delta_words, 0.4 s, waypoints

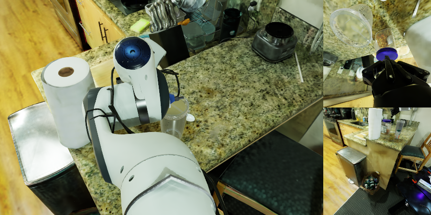R -76 606 600, -6 81 58, -99 3 -14, 0. Camera 824, -1 77 64, 100 1 0

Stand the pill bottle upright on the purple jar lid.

R left 9 up 3 near 38 tipleft 2 open 1
